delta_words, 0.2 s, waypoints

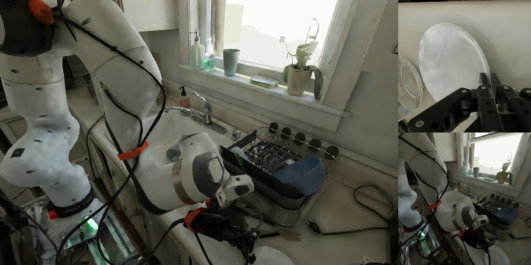R 129 541 246, 43 79 -44, -56 62 55, 5. Camera 575, 0 54 84, 100 0 0

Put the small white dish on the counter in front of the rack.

R down 4 near 2 tipaway 1 cw 1 close 5
